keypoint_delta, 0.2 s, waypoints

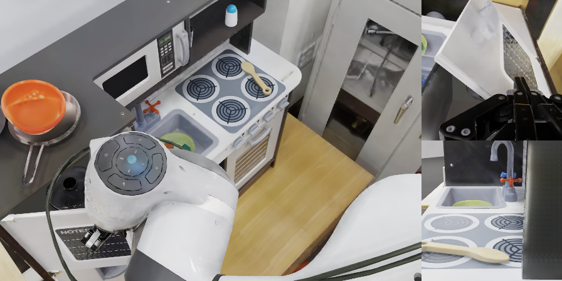R -171 694 303, -26 94 21, -55 3 -83, 0. Camera 1031, 0 82 57, 100 0 0

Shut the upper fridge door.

R506514541478486521471485516
